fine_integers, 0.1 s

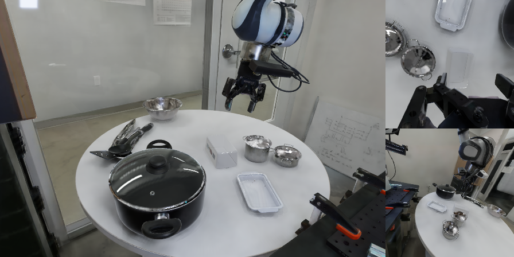R 556 -3 206, 2 21 -98, 22 95 21, 81. Camera 33 541 504, 74 -51 -44, -56 -83 2
55598,-257,20628,-3525,-30957,-3324,8115

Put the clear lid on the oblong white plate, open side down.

60096,86,16988,-4446,-31191,-4560,8180
